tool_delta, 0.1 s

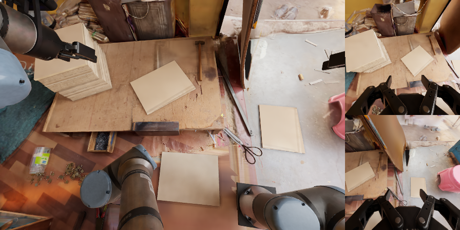R 408 325 256, 3 87 49, 100 2 -9, 88. L -307 329 336, 5 89 46, 99 1 -12, 88. Camera 1005, -7 92 39, 100 8 0

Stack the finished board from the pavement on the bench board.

R486536539504494502500 L492581532497497500500
